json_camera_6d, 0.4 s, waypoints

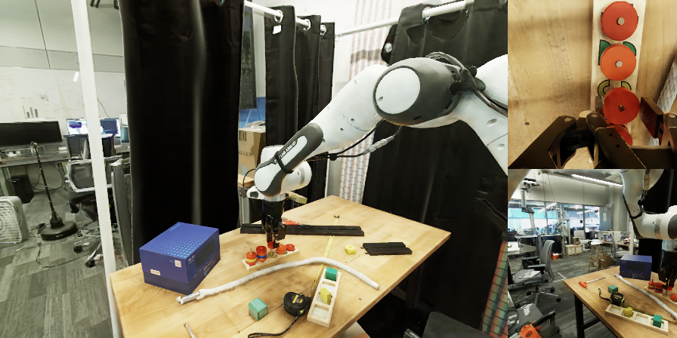R 68 260 880, 3 97 24, 48 20 -86, 35. Camera 532, -2 -97 -24
{"arm": {"position": [0.068, 0.260, 0.880], "rotation": [0.878, -0.136, 0.458, 0.477, 0.197, -0.856], "gripper": 0.035}}

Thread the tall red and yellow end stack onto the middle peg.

{"arm": {"position": [0.064, 0.261, 0.881], "rotation": [0.879, -0.134, 0.458, 0.477, 0.197, -0.857], "gripper": 0.022}}
